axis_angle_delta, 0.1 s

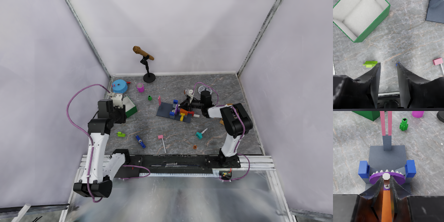R 359 -46 115, 26 95 -20, 96 -27 -2, 11. L 215 294 237, 70 -6 -71, -10 -100 -1, 27. Camera -173 0 971, 50 5 -87, 1 -100 -5

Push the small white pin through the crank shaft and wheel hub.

right position: 0.0 0.1 -0.3; rotation: 0.05 -0.83 0.55 0.6; gripper: 0.0
left rotation: -0.13 -0.99 -0.05 0.1; gripper: 2.8
